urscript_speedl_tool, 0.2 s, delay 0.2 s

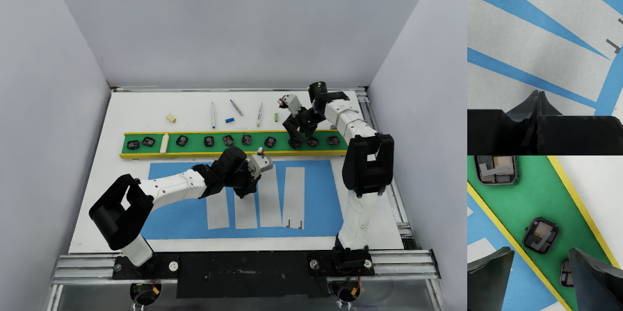R 230 869 610, -41 87 26, 58 3 82, 57. L 63 873 395, 72 66 21, 40 -14 -91, 0. Camera 962, -1 86 52, 100 1 0

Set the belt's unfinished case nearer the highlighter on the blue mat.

speedl(in_tool([-0.053, 0.038, -0.007, -0.04, -0.14, 0.05]), a=5) # right
rq_move(92) # right
speedl(in_tool([0.000, 0.000, 0.000, 0.00, 0.00, 0.00]), a=5) # left
rq_move(255) # left
